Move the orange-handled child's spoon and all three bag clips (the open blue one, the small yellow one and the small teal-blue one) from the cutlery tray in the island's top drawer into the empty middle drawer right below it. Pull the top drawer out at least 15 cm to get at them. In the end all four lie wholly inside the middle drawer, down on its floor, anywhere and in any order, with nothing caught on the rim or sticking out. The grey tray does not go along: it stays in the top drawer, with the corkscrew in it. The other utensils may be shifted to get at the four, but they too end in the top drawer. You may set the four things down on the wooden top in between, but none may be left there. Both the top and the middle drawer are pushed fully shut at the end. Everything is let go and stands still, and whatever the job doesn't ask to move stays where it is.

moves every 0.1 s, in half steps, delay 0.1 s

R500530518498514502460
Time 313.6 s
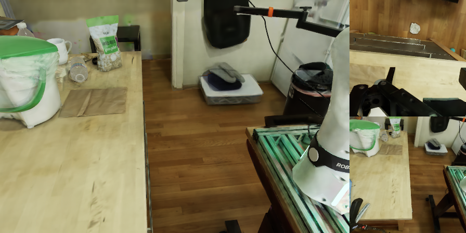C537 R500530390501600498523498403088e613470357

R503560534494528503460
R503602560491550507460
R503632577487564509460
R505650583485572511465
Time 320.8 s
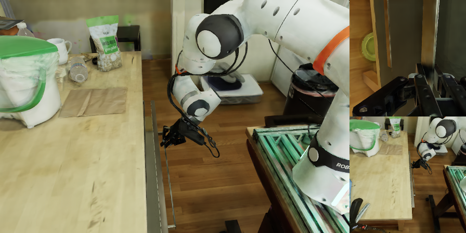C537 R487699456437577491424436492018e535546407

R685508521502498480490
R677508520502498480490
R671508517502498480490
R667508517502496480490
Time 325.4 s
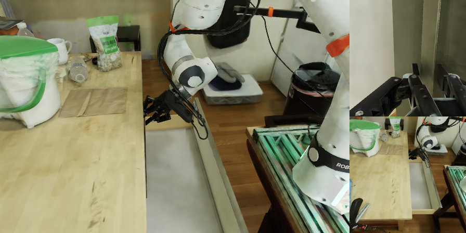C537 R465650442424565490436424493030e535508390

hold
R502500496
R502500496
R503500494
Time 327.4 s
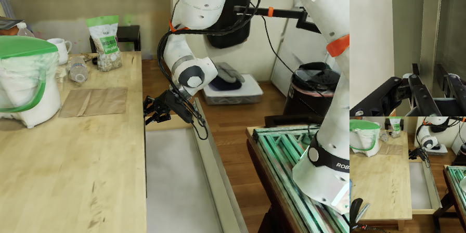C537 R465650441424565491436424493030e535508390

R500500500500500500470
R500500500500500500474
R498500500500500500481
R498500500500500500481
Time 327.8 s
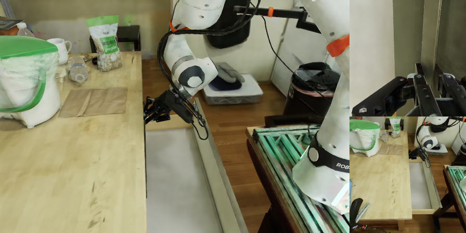C537 R466650441424565491436424493019e536508390

R498500500500500500481
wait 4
R530500505502500496490
R562502508503500490490
R609502514506502480490
R651504518506502472490
R683506522509500467490
R699506524509500465490
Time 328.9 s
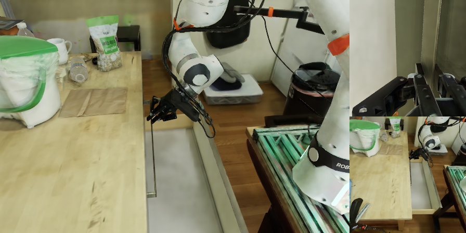C537 R475650443428569493431428492019e538505389

R703508524509500465490
R697508522507500466490
R685508521507498466490
R675508520507498468490
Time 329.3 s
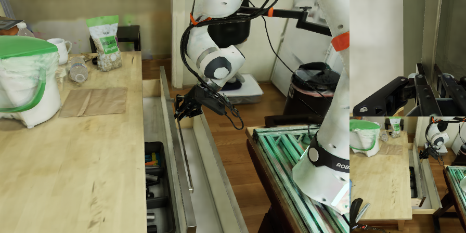C537 R499651446439579496421439491017e542499389

R649508515506498472490
R627508513504496476490
R580506507503496484490
R540504502501494490490
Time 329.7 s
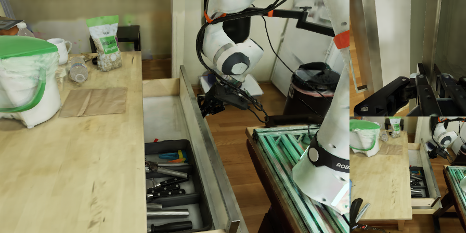C537 R526651449452588501413452490014e546495389

R508504499498494496490
R490504495498494500490
R486504495498494500490
R486504495498494500490
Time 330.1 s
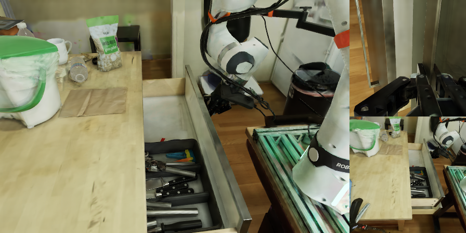C537 R530652450455589502411455490014e547495389

R486504495498494500490
R488504495498494500490
R490504497
R496504498
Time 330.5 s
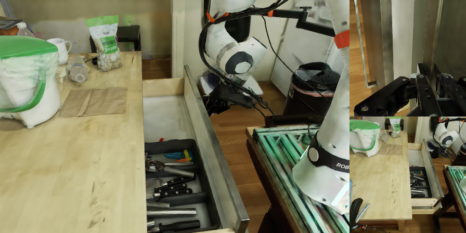C537 R529652449455589501411455488014e547495389

R500504498
R504504498
R506504499
R506504499
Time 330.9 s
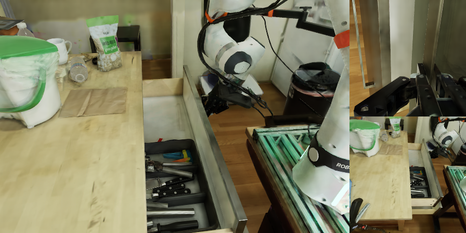C537 R528652449455589500412455487014e547495389

R506502499498502500514
R506502499498502500509
R520474498498502500509
R536444503
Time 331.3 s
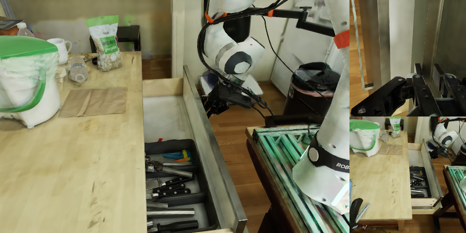C537 R528652448455589499412455487023e547494389

R538398499506504499504
R535358495514506497506
R522322478527506492500
R504298456533506491500
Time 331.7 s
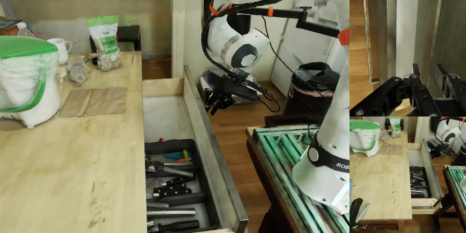C537 R533643449459591500410459485029e553488385

R478318432533492489500
R462346412529476489500
R450398403521458486500
R446438405518446482500
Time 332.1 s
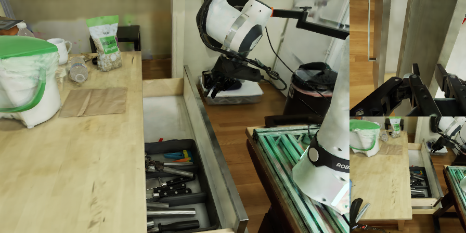C537 R529621442467594509409471471029e573473370

R442464408516440479500
R437478416516438477500
R433482422516436477500
R430484428516436477500
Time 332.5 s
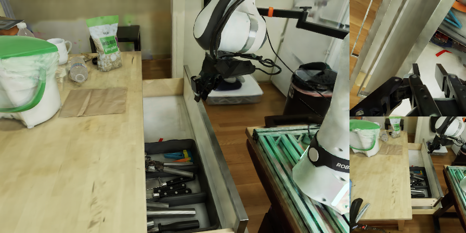C537 R520616428476597505420483443029e582470365

R432486432512436477500
R433488436510436477500
R436492450510434475500
R439500460510434475500
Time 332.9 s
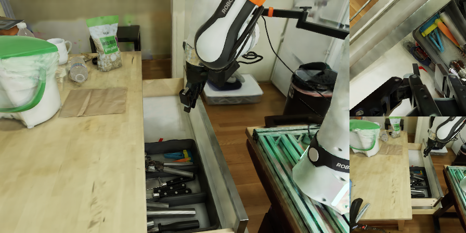C537 R509616413490599506449500414029e580470363

R433540464510440479500
R427578461510446483500
R438622476509452489500
R444652493509458493500
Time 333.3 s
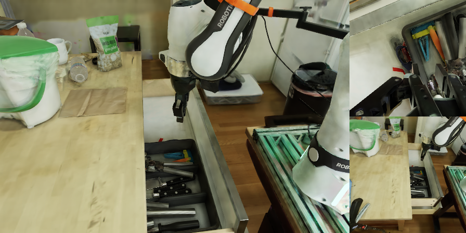C537 R502621404499600508478508403029e572472363

R457648512508468497500
R464632523506474499500
R466584525506484503500
R468540525503490506500
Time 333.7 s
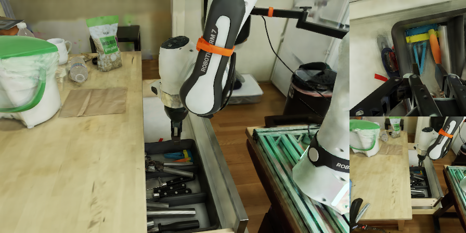C537 R500642402502599511495511401029e552481366

R470508525503494508500
R472490524503496508500
R476486522501498508500
R478486520501500508500
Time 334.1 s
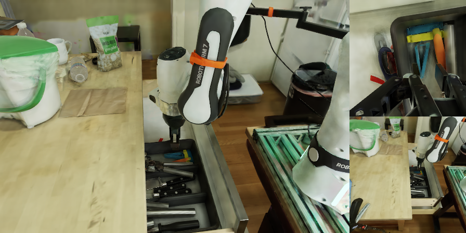C537 R498647402502599511498511401029e546486367

R484488517501500506500
R491492509
R496494502
R498496498
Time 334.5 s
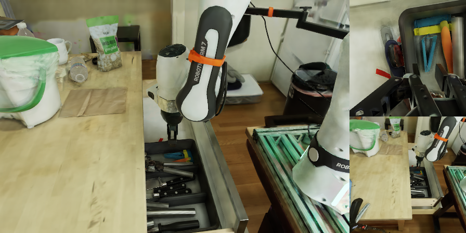C537 R496646405499599512498512401029e546486368

R500498496
R500498496
R500498496
R500498496
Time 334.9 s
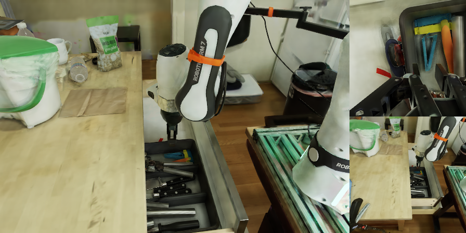C537 R496645405499599512498512401029e546485368

R502498496
R502500496
R502500496
R504500496
R504500496
R504500498
R504500498
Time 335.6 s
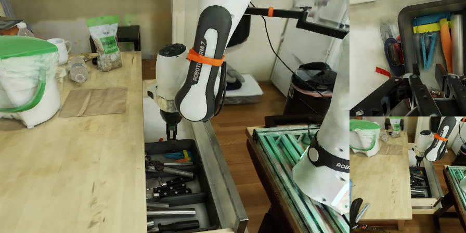C537 R495645405498599512498512401029e546485368

R504500500
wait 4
R502526500500498500500
R502554498500496498500
R502572498
R498582498500494500500
R490582499
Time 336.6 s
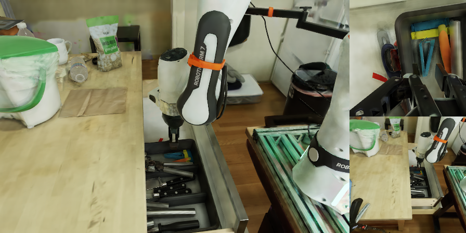C537 R498649404500599512499512401029e544487368

R484576505
R479560508
R479548508
R479540508
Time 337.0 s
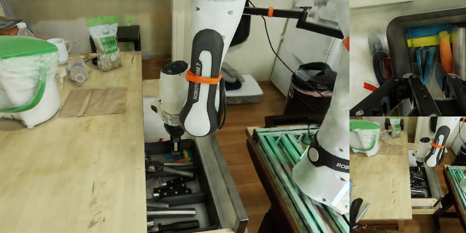C537 R499657403501599512501512401029e538493369

R481536506
R481530506
R484526505
R484524505
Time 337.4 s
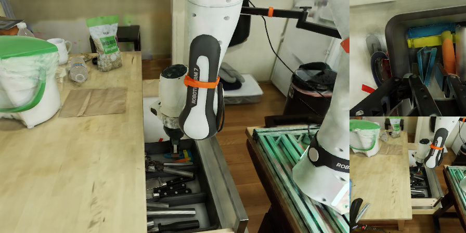C537 R498659403501599512501512401029e536495370

R484522505
R484520505
R484520505
R488520505
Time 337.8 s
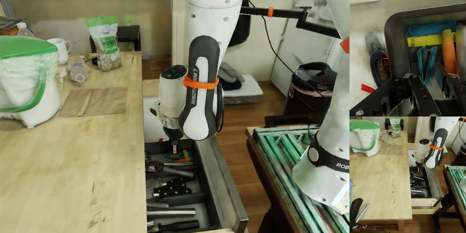C537 R498660403500599512501512401029e536496370

R491516505
R496510504
R498502502
hold
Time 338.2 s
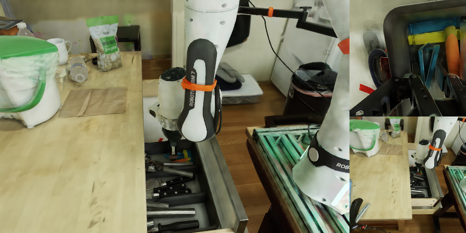C537 R496661404499599512501512401029e535497372

hold
R500502502502500500471
R502500502502500500471
R500500500
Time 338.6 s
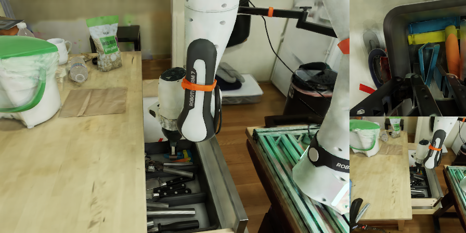C537 R496661404499599512501512401023e535497372

R500500500500500500504
hold
hold
hold
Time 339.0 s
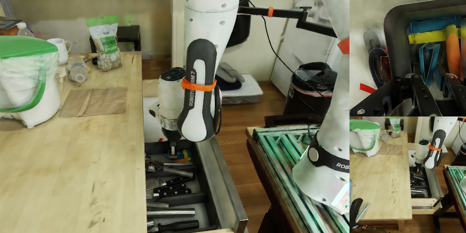C537 R496661404499599512501512401025e535498372

hold
R502500498500500500475
R502498498500500500475
R502498498500500500479
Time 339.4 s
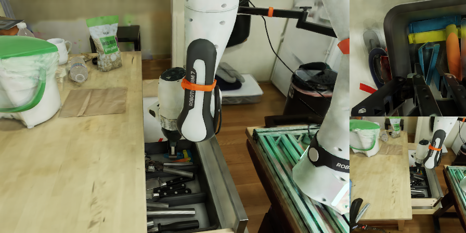C537 R496661404499599512501512401021e535497372

R502498498500500500479
R502472498500500500479
R502446498
R502406496
R507370493500502498490
R518330482501508492490
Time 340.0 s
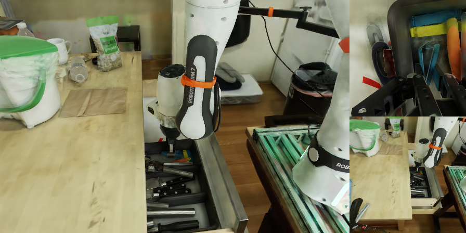C537 R494657404497599512500512401020e538494371

R525304468499512490490
R528286452499514490490
R533282445499518492490
R516292437499520492490
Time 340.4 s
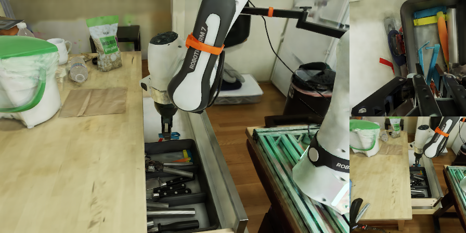C537 R492637404500599513498513401020e551481364

R498306436501522492490
R448360431500520496490
R404408433502518500490
R369462436502516500490
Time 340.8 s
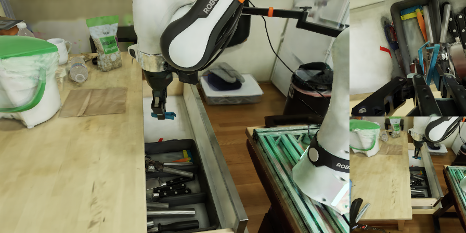C537 R486607394502599512489512401020e573471359

R351500438500514498490
R362524450500514496490
R377534461502514496490
R418548479503512494490
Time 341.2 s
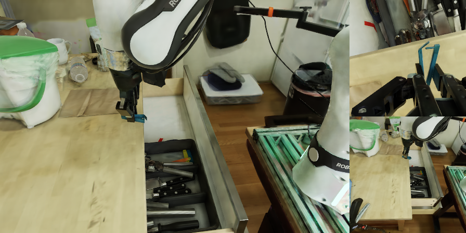C537 R466605385498599511485510402020e564474356

R451554490503510494490
R476548498503508494490
R488540501502508496490
R492526501502506500490
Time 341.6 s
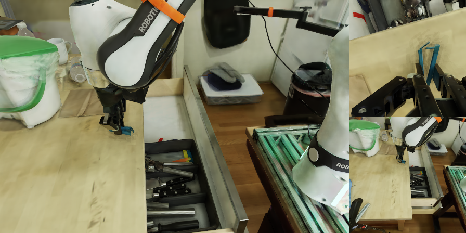C537 R458613383501599511483511402020e552479355

R494516499502506500490
R494506497502506500490
R496506498
R496506498
R498506498
R498506498500506500490
R498506498
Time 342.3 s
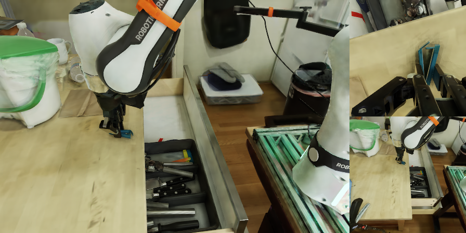C537 R458616383501599511483512402020e550481355

R498506498
R498506498
R498506498
R498504498502504500514
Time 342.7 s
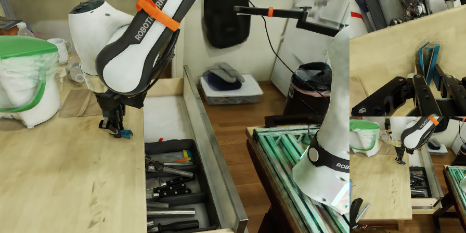C537 R457616383501599511482511402020e550481355

R500504498502504500509
R502472498502502500509
R504442500502502500509
R541426512498494496495
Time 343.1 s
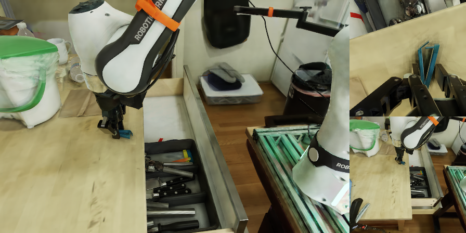C537 R457616383501599511481511403029e550481354

R582412523495488491494
R639422541491480487495
R682438550487472485500
R712460553485468483500
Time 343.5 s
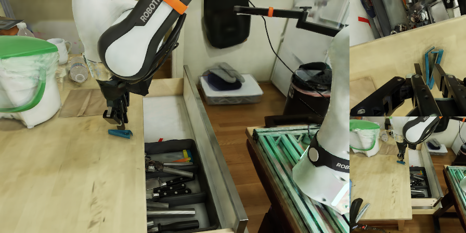C537 R464609386503600509485510402024e557477356

R722474550483466482500
R705516538485464483500
R686554531487464485500
R643602519491466487500
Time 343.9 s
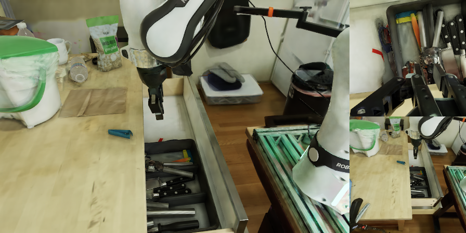C537 R491610395511599503499503400024e569472359

R603638513495468490500
R570656508497472492500
R547668508499476494500
R532646507498484496500
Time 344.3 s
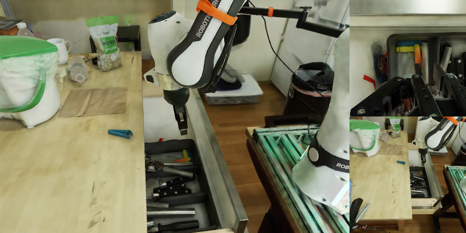C537 R506629397516599502512500401024e563475361

R520622506498490496500
R508572505498492498500
R495530506498494502500
R489500507498494504500
